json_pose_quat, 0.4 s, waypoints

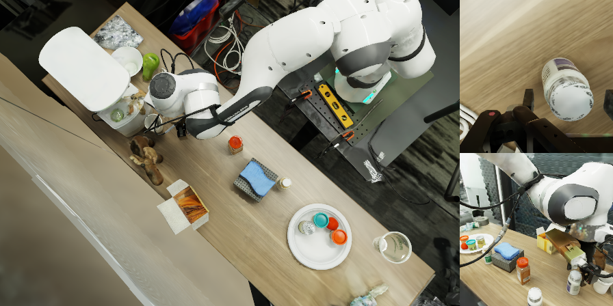R 611 -248 75, -1 1 -100, 44 90 0, 66. Camera 677 96 1165, -12 -15 -98, -78 62 0
{"arm": {"position": [0.611, -0.248, 0.075], "rotation": [0.003, -0.227, -0.974, -0.002], "gripper": 0.066}}

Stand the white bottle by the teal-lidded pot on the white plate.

{"arm": {"position": [0.610, -0.247, 0.078], "rotation": [0.003, -0.227, -0.974, -0.003]}}
